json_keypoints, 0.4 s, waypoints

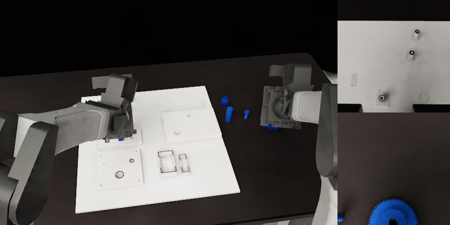R 448 -379 30, 69 -19 -70, -27 -96 0, 49. L 477 38 34, 72 -2 -69, -2 -100 1, 9. Camera -121 10 706, 69 -12 -71, -16 -99 0
{"right": {"points": [365.8, -355.9, 114.4, 457.3, -346.2, 30.2, 438.6, -412.2, 30.2]}, "left": {"points": [390.5, 40.2, 116.4, 477.0, 23.0, 33.7, 477.7, 52.3, 33.5]}}

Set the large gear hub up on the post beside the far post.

{"right": {"points": [385.3, -361.0, 113.2, 480.8, -352.4, 33.3, 462.1, -418.5, 33.3]}, "left": {"points": [389.4, 40.4, 114.5, 475.1, 28.5, 30.7, 475.5, 48.5, 30.7]}}
